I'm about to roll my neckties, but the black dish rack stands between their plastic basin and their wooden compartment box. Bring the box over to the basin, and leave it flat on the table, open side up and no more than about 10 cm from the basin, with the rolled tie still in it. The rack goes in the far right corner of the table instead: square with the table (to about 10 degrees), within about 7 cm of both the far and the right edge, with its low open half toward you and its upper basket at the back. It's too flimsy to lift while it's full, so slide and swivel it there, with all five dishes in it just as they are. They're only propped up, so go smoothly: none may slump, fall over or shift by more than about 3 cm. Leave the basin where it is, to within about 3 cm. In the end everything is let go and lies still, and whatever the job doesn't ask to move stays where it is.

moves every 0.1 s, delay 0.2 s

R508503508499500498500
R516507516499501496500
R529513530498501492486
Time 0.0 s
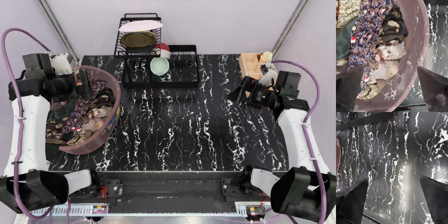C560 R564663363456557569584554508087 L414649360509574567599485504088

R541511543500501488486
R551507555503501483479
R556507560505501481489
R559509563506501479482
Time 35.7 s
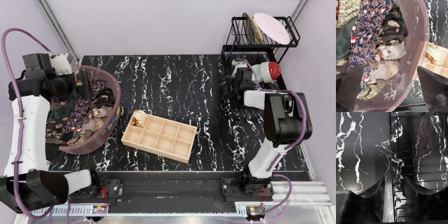C560 R574696402503561579600501496031 L414649360509574567599485504088

R498445483
R498458470
R498475449497499500500
R498486435496499501500
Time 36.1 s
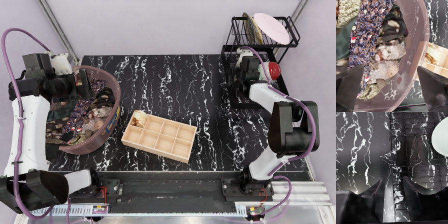C560 R574677402503556583600501496031 L414649360509574567599485504088

R498499428495499501500
R497505431495499501500
R497507447496499501500
R497510458495499501500
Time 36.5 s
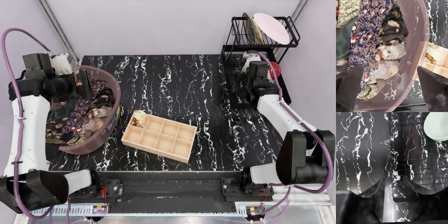C560 R575671384503555583600501496031 L414649360509574567599485504088

R497511474495499501500
R498512484495499501500
R498512489495499501500
R498511491496499501500
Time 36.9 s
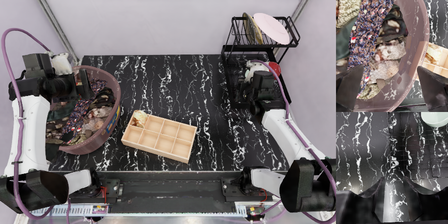C560 R575670376503556583600501496031 L414649360509574567599485504088

R497510492497499501500
R498509493497499501500
R498507494
R498503496
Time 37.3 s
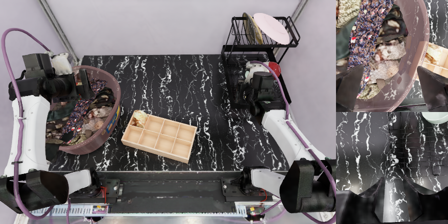C560 R575673374503558581600501496031 L414649360509574567599485504088

R498500498
hold
hold
hold
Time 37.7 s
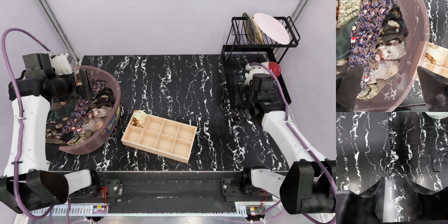C560 R575673373503558581600501496031 L414649360509574567599485504088

hold
hold
hold
hold
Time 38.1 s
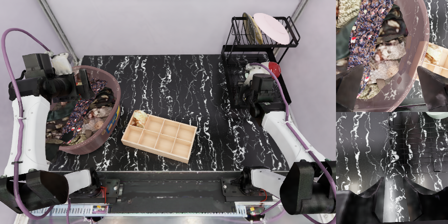C560 R575673373502558581600501497031 L414649360509574567599485504088

hold
hold
hold
hold
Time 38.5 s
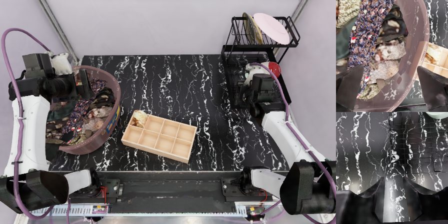C560 R575673373502558581600501497031 L414649360509574567599485504088

hold
hold
hold
hold
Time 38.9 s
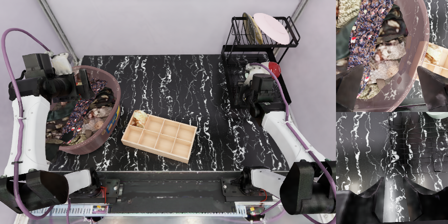C560 R575673373502558581600501497031 L414649360509574567599485504088

done
